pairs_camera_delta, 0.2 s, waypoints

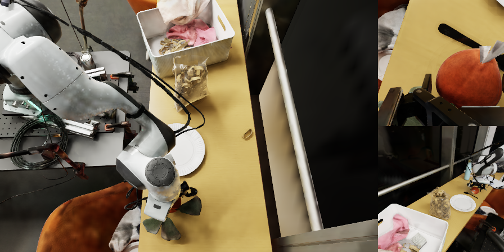R -67 264 890, 0 46 89, 90 -39 20, 88. Camera 956, 0 -46 -89

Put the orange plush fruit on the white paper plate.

position x=+2 y=+1 z=+1 rotation rx=+0.1 ry=+0.2 rz=-0.1 grip=-1
